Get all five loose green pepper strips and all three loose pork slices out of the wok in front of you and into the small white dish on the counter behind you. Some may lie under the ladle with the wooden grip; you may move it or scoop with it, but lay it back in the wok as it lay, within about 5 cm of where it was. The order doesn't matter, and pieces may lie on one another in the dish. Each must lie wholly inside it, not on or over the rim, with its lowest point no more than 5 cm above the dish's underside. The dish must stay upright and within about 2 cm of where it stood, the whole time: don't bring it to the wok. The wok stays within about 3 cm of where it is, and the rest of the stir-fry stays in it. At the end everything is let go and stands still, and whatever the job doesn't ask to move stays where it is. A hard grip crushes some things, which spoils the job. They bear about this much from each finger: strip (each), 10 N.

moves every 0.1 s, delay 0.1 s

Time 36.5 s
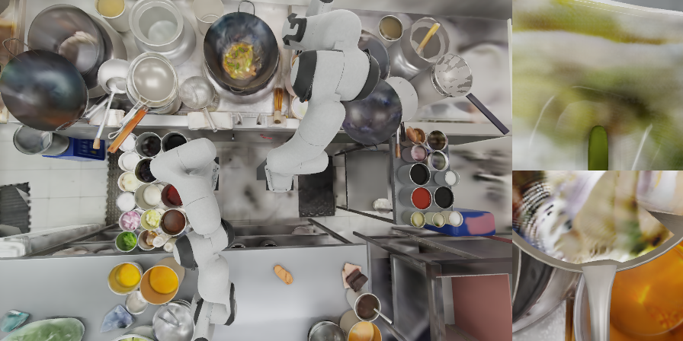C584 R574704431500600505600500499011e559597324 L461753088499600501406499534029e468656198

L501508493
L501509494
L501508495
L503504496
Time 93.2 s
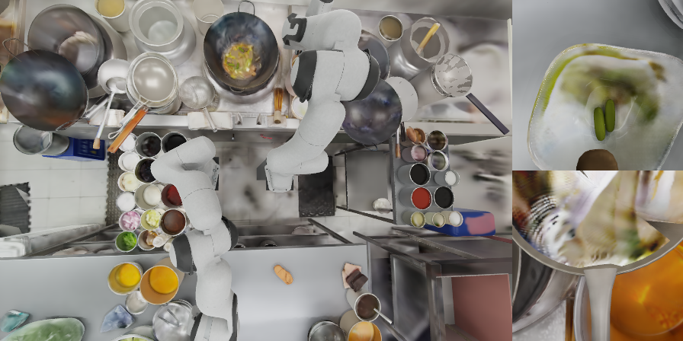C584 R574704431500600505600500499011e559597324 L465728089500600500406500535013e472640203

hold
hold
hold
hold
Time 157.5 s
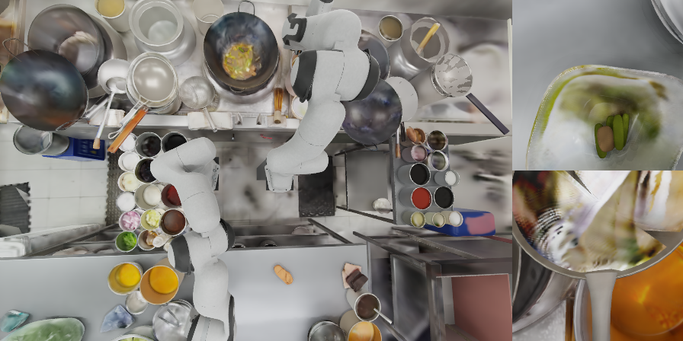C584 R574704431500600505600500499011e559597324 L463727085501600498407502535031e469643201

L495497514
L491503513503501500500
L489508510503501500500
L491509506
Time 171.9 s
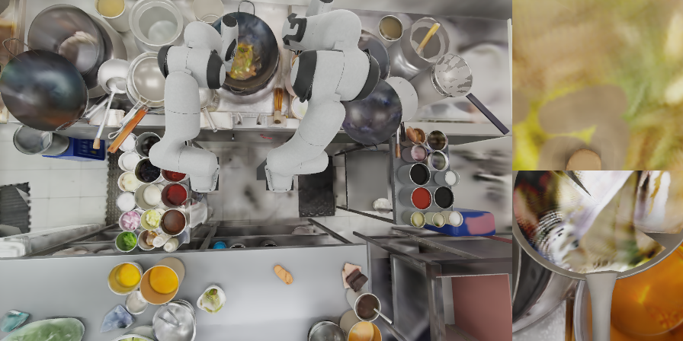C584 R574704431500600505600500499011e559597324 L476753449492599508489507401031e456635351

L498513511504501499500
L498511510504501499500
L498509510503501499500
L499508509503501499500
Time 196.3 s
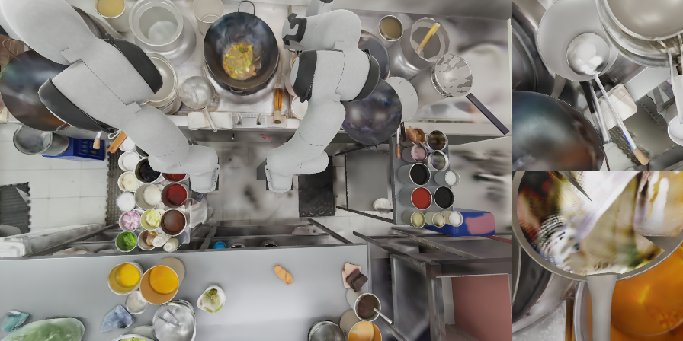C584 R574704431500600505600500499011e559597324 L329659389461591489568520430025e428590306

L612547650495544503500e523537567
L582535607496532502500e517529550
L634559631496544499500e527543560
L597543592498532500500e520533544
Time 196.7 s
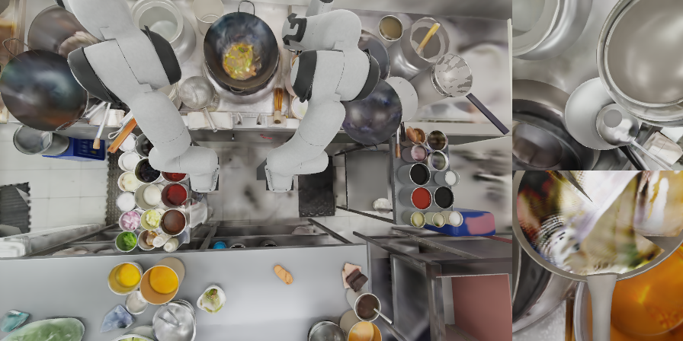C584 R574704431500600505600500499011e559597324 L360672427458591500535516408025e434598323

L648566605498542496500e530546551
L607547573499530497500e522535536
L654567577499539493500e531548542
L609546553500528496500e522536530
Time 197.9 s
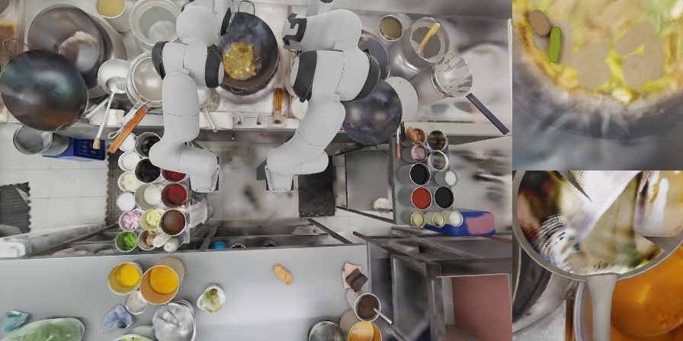C584 R574704431500600505600500499011e559597324 L474726467494598519450513414025e456630349

L556514505503510495500e514522506
L523500509503505497500
L506491511503503499500
L503489510503502499500
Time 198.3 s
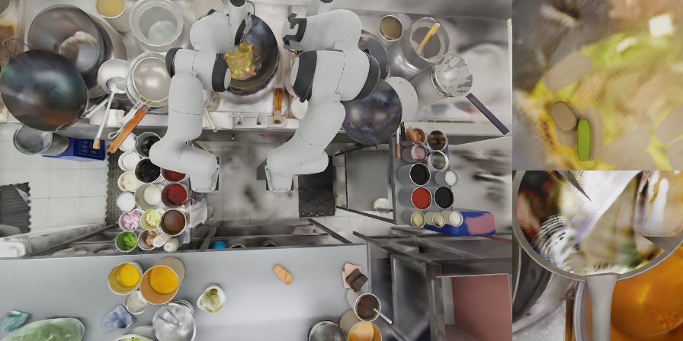C584 R574704431500600505600500499011e559597324 L492734466502598519442516420025e460638351

L505490507503501499500
L508492505
L508494503
L506496502
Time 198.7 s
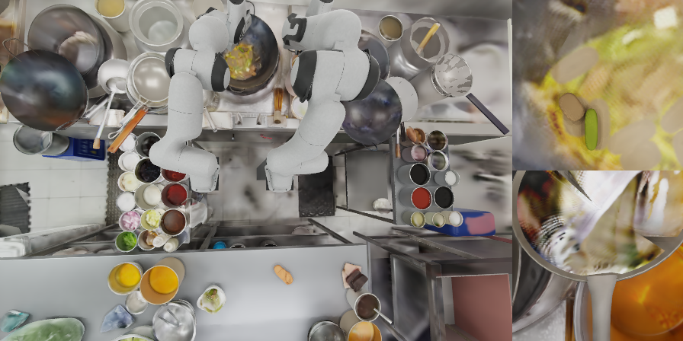C584 R574704431500600505600500499011e559597324 L492732467503598520442518421025e460638351

L503498501
hold
hold
hold
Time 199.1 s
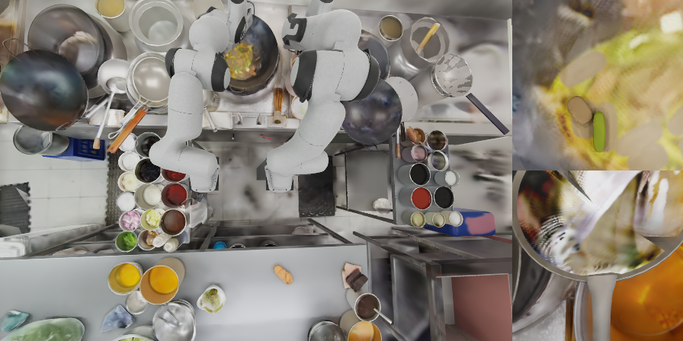C584 R574704431500600505600500499011e559597324 L493731468504598521441519421025e460638351

L500515502
L500530506
L500540508
L500536509
L501533511
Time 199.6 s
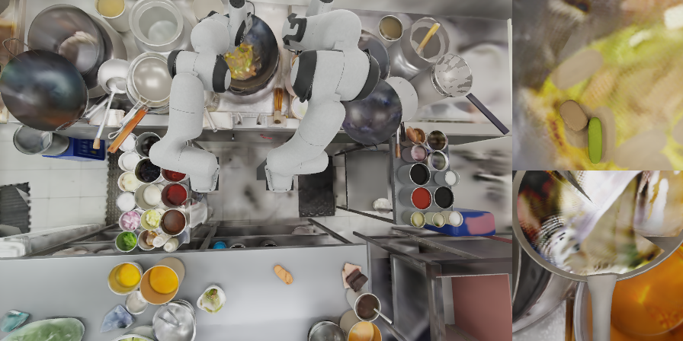C584 R574704431500600505600500499011e559597324 L493738468504598520442519421025e460642352

L501527511e496534508
L501522512e495532507
L501518511
L498515510
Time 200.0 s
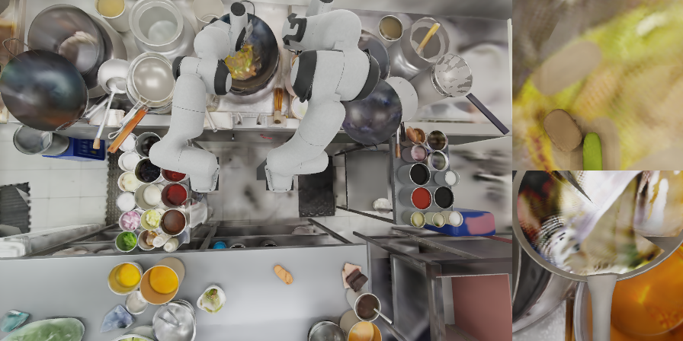C584 R574704431500600505600500499011e559597324 L494747470504598521440519422025e460651354

L497513508500497500500
L497511507500497500500
L498510506500497501500
L498509505499497501500
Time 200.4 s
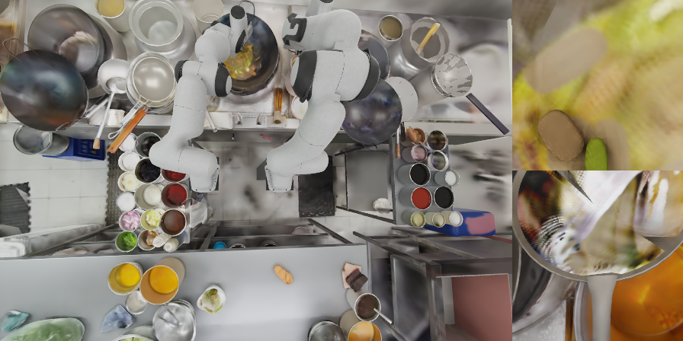C584 R574704431500600505600500499011e559597324 L494751471504598522440520422025e460657355

L498509504499497501500e494518503
L498507503499497501500e494514502
L497504502499497501500
L496501502499497501500
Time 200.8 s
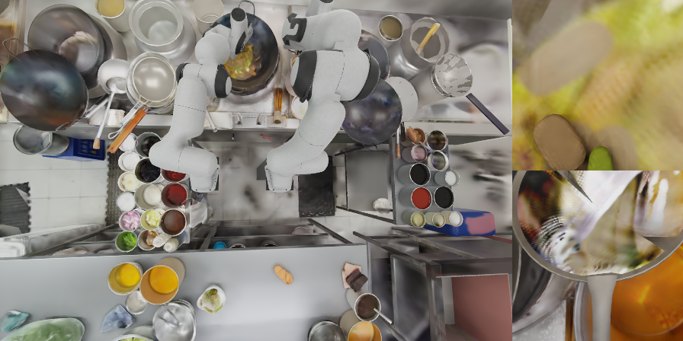C584 R574704431500600505600500499011e559597324 L495753472504597522440520422025e460660355

L496500501498497501500
L496500501498498501500
L496500500498498501500
L497500500
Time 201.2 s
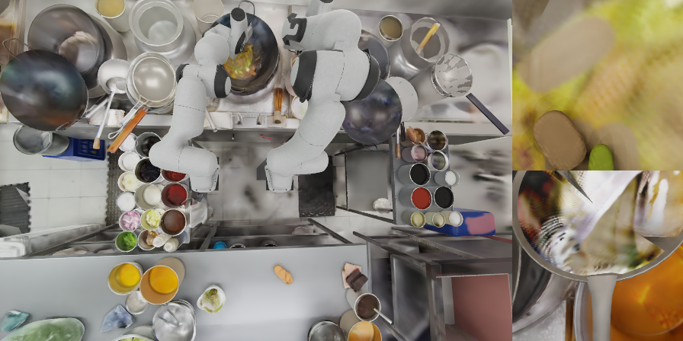C584 R574704431500600505600500499011e559597324 L494753472504597522441520422025e459661356

L498500500
hold
hold
hold
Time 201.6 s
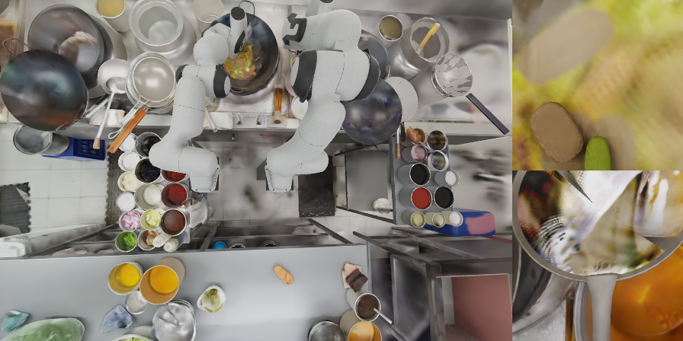C584 R574704431500600505600500499011e559597324 L493753472503598521442519421025e459661356

L498501496499500501500
L496501493497500501500
L494502490495500502500
L492502488494500502500
L490503486492500502500
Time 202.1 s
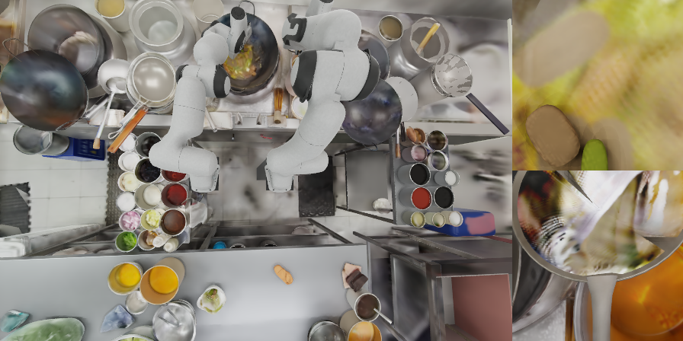C584 R574704431500600505600500499011e559597324 L493754471502598519442516420025e458661356

L489503485491500502500
L491503487493500502500
L494503490495501501500
L495503492497501501500e493495501
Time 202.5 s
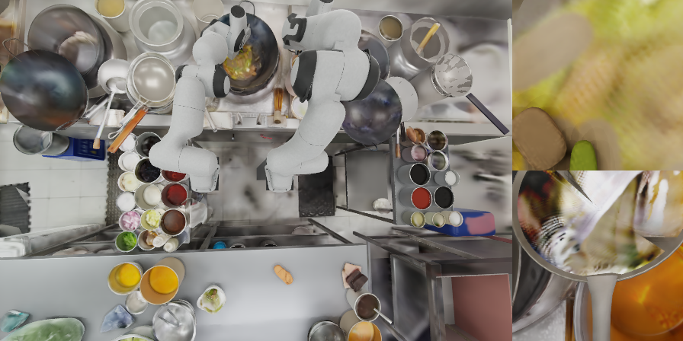C584 R574704431500600505600500499011e559597324 L491754469501599513443511419025e458661356

L496503493e493495501
L496502494498501500484
L498502495499500500484
L499502495499500500494
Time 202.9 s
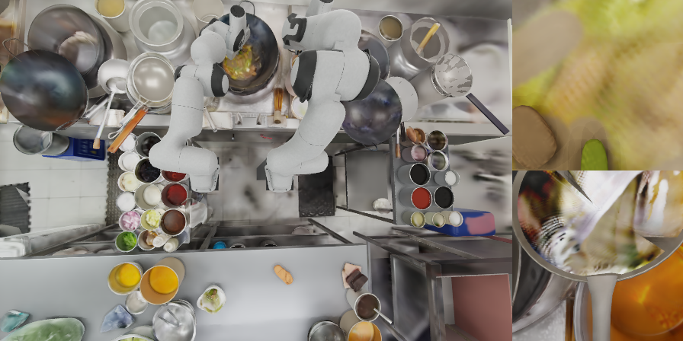C584 R574704431500600505600500499011e559597324 L490755469500599512442510419006e457661356

L500502495
L501502495
L500502495
L500501495
L500485494
L500468492
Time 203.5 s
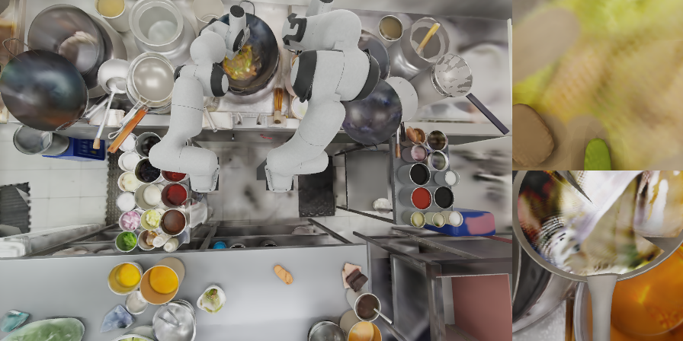C584 R574704431500600505600500499011e559597324 L490755468500599511442509419008e456659356

L500452493
L499438496
L497431498
L496430496
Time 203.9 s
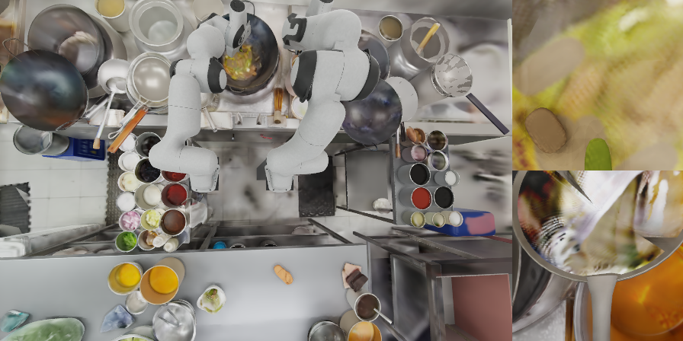C584 R574704431500600505600500499011e559597324 L491745467501599511442510419008e456652355

L495449496
L496468496
L497485496
L497495498
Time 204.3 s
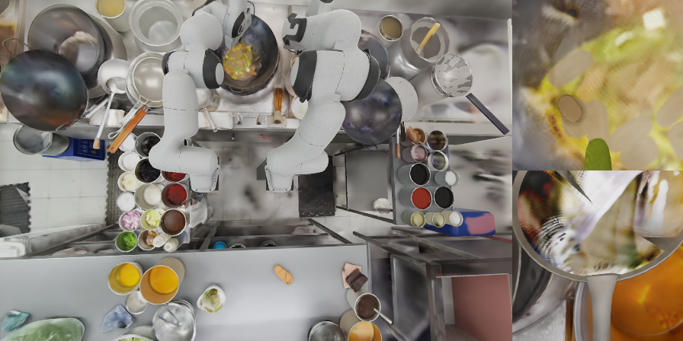C584 R574704431500600505600500499011e559597324 L491731466500599512441509419008e454642353

L498496500
L498494502
L499492503
L499493503
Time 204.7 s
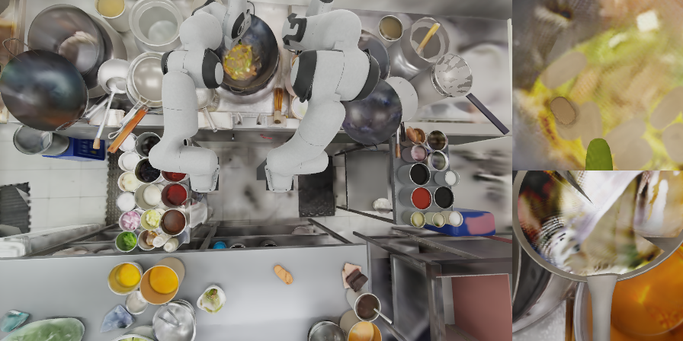C584 R574704431500600505600500499011e559597324 L490731466499599511442509419008e454641353

L500495502
L501498501
hold
hold
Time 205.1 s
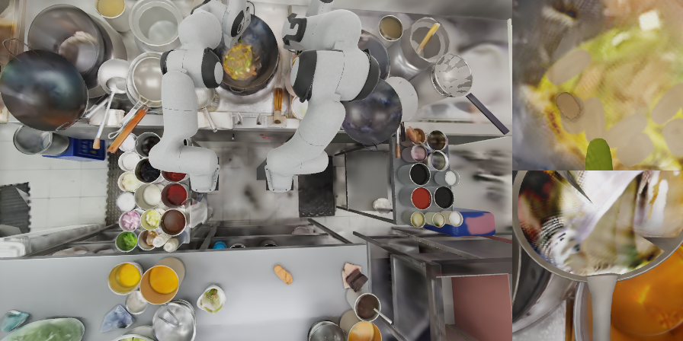C584 R574704431500600505600500499011e559597324 L490730466500599512442509419008e454640353

hold
hold
L493499501500500501500e499499500
L472493503500496504500e495492498
L439481506501491509500e489481495
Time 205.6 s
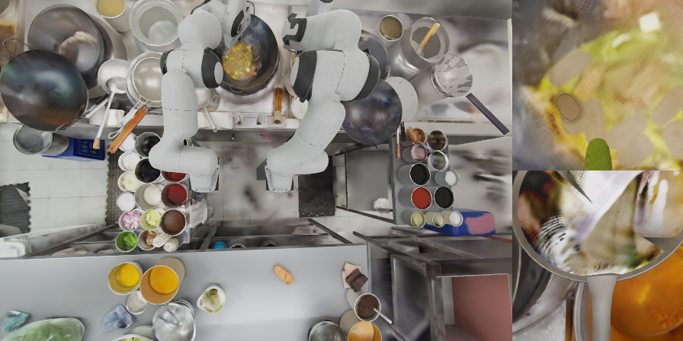C584 R574704431500600505600500499011e559597324 L489730466500599511443509418008e453639353

L398465506502483514500e481467490
L358446501503475518500e473451483
L387453496502480515500e478457484
L365440483503475516500e475448477
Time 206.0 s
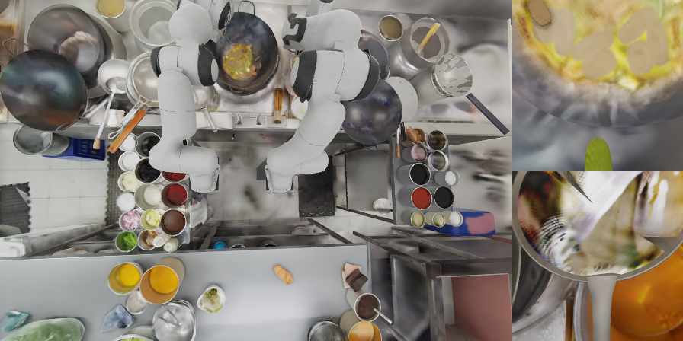C584 R574704431500600505600500499011e559597324 L461722470486598512456505411008e449634351

L340427464503467519500e473440467
L375442465503473515500e481451472
L345425443504466517500e475443461
L398447453503476511500e484458469
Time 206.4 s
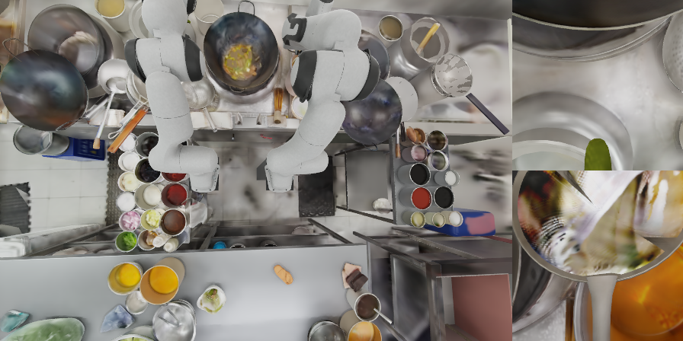C584 R574704431500600505600500499011e559597324 L411700462466594507487503401008e439619344

L364430424504466514500e480449457
L407450441503476510500e488463466
L370431403505464512500e482453451
L411450425504474508500e488465461
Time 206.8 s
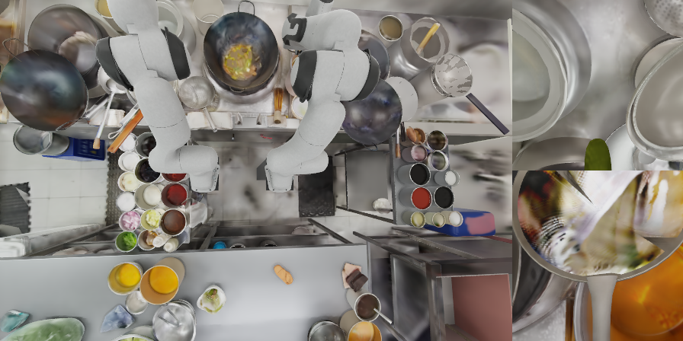C584 R574704431500600505600500499011e559597324 L377684446457590499514505401008e434609335

L381436382506462509500e484456444
L421454411505473506500e490467456
L400446366507462506500e487462438
L436462401505473504500e493472452
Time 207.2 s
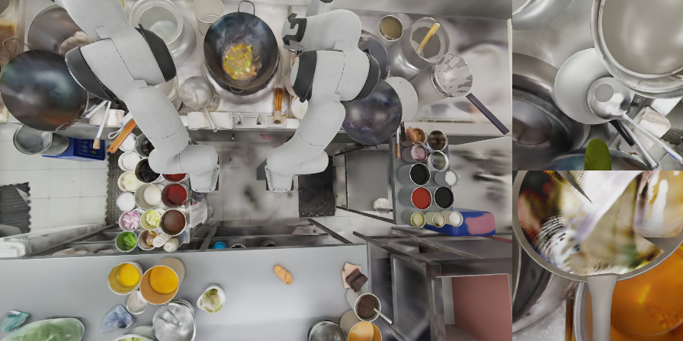C584 R574704431500600505600500499011e559597324 L339666412454587485550512415008e428598320

L424460357507462503500e491468435
L453473397506473502500e496477450
L447476356508464501500e495475433
L469484398506475501500e498482449
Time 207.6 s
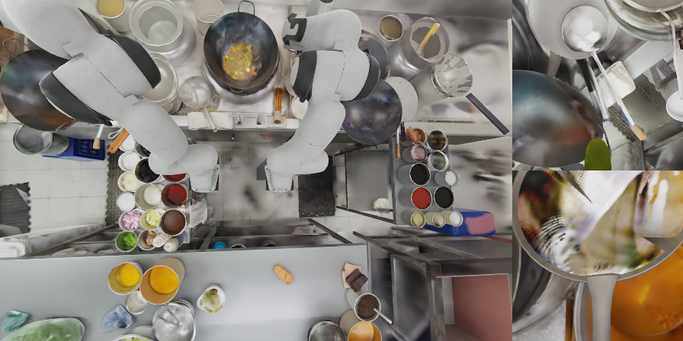C584 R574704431500600505600500499011e559597324 L317656373461588475577517438008e425590305

L469490363508467499500e499482434
L479500342510461496500e501484422
L488502377508470497500e503488438
L498510372509469496500e506491431
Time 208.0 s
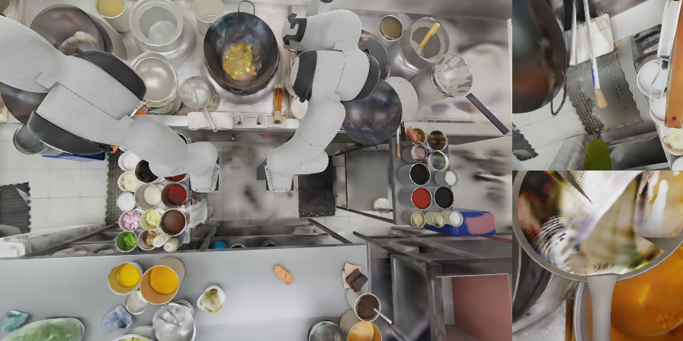C584 R574704431500600505600500499011e559597324 L307656329476592469595515472008e424586288

L511518383510470495500e508495430
L519527392509470494500e508499432
L521529411508475494500e507501439
L518521443507483496500e506502453
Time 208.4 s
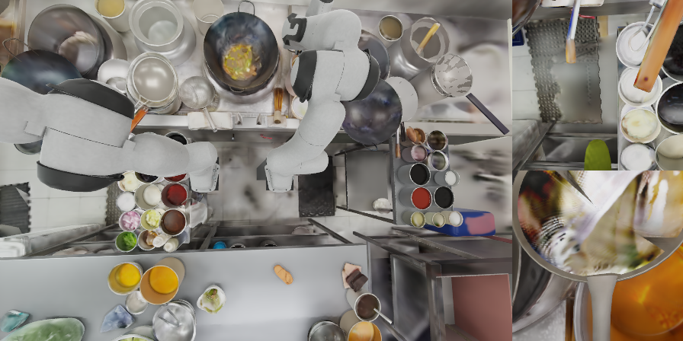C584 R574704431500600505600500499011e559597324 L310663292494596473600508505008e425584272

L511508476504491499500e504502470
L503499497501497502500
L498494506498500503500
L495493506497501504500
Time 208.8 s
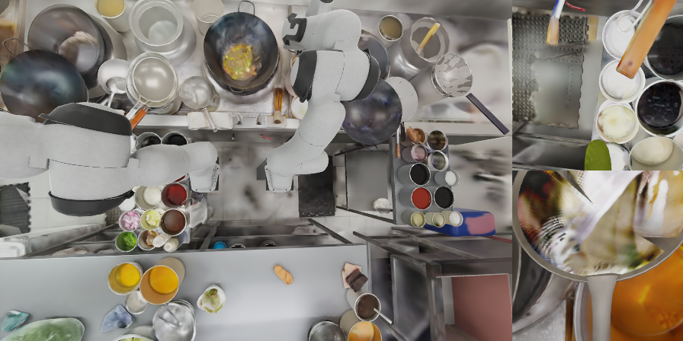C584 R574704431500600505600500499011e559597324 L315667286499598479599504513008e427585264

L494492503496500503500
L494492500496500503500
L494493499497500503500
L495493499
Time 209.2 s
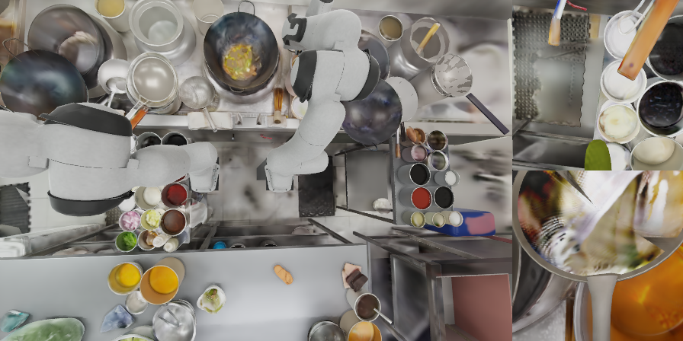C584 R574704431500600505600500499011e559597324 L314667287498597477599506513008e426585264

L496495499
L498496499
hold
hold
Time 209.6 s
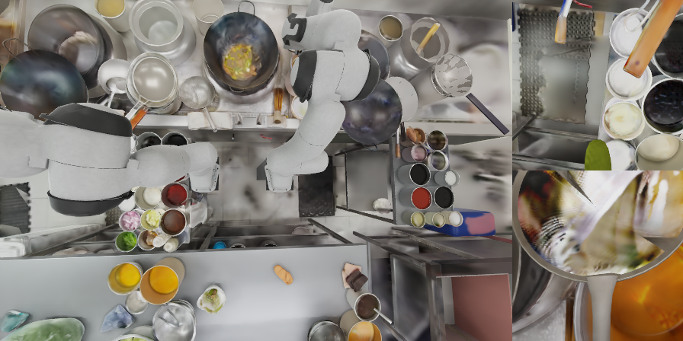C584 R574704431500600505600500499011e559597324 L313665286496597475599508513008e426585263

hold
L498498495501498501500e500500497
L491491478503493503500e501501490
L481480450507485506500e503503479
L473468414511475510500e506506465
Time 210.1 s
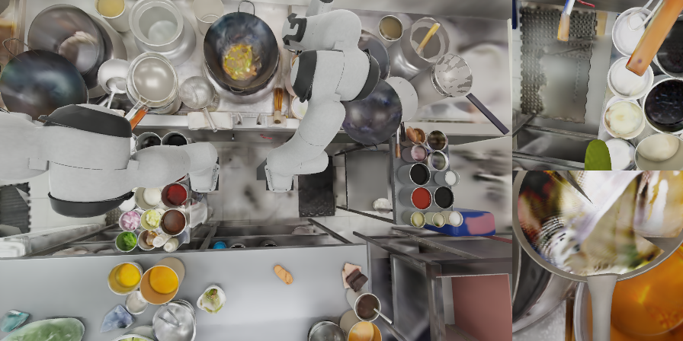C584 R574704431500600505600500499011e559597324 L311664282495597476598509518008e427585261

L471459376515465514500e511511450
L480468401513472512500e511509457
L487469377515467514500e515514448
L499474349516458516500e519519442
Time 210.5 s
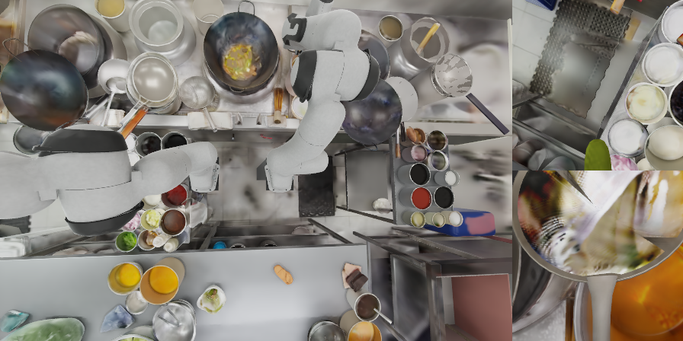C584 R574704431500600505600500499011e559597324 L305654247491598485585515550008e429588250

L501481382512466513500e515515458
L517487347514459514500e521522449
L514492398510471511500e516517464
L535500358511460513500e522524456
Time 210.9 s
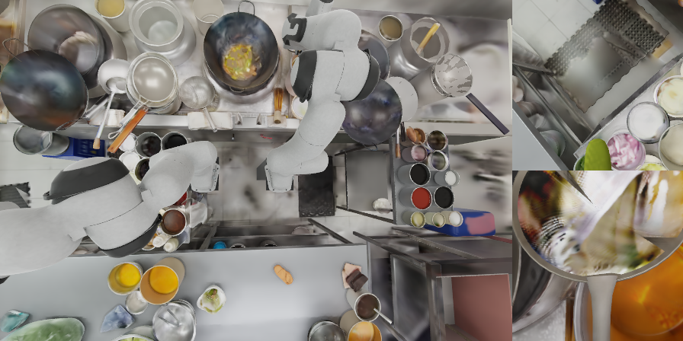C584 R574704431500600505600500499011e559597324 L310651203486599492557515581008e434593237

L526499399507471511500e517518469
L556512354509459511500e526527459
L542508395507470510500e520522469
L578526357509457510500e528532460
